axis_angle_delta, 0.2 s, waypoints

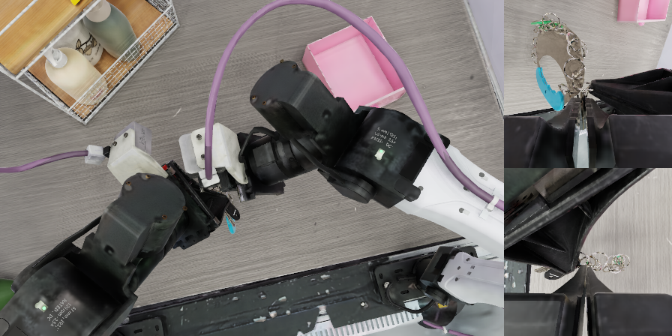R 221 28 241, -4 82 -57, 100 3 -3, 2. L 203 47 237, 50 -43 -75, 18 -80 58, 5. Camera 141 5 764, 18 -4 -98, -22 -98 0

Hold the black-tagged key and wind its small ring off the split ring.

right position: -0.2 -0.1 -0.2; rotation: -0.98 -0.19 0.05 7.8; gripper: 0.0
left position: 0.0 0.2 -0.5; rotation: 0.25 -0.62 0.75 7.2; gripper: 0.0
